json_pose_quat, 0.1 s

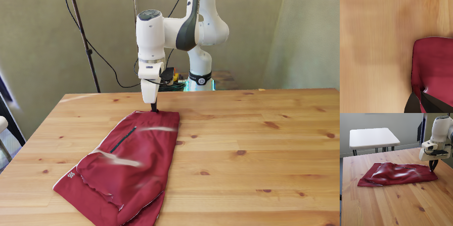R 397 -232 21, 0 -3 -100, 100 -10 1, 9. Camera 1100 -178 488, -82 0 -57, 3 100 -4
{"arm": {"position": [0.397, -0.232, 0.021], "rotation": [0.013, 0.741, 0.671, -0.008], "gripper": 0.009}}

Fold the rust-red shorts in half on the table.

{"arm": {"position": [0.394, -0.230, 0.019], "gripper": 0.000}}
